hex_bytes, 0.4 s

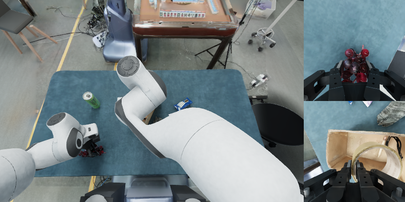R -41 630 333, 8 96 26, -34 27 -90, 8. L -312 813 59, 15 95 -27, 42 -31 -85, 41. Camera 862, 0 91 40, 100 0 0

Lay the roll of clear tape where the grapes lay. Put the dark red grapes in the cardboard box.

69C98D6EC7757EF810FF563478654E8A775CBD9FD6
